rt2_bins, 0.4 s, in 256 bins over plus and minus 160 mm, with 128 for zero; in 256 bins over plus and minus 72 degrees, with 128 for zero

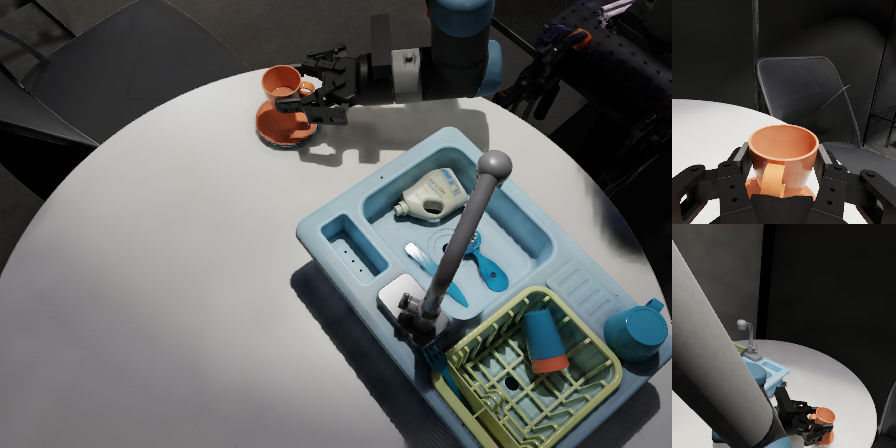R 597 -297 74, 74 -66 -15, -67 -74 0, 53. Camera 925 178 753, -30 -34 -89, -75 67 0

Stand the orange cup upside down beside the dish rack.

0 128 128 128 128 128 128 218
